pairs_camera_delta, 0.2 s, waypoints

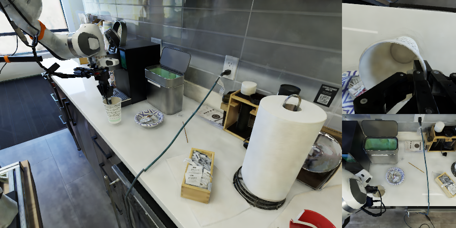R -309 -60 883, 11 92 37, -71 -19 68, 7. Camera 539, 1 -85 -53

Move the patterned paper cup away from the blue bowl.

position x=+2 y=+12 z=+8 rotation rx=+1.7 ry=-0.9 rz=-1.0 grip=-1
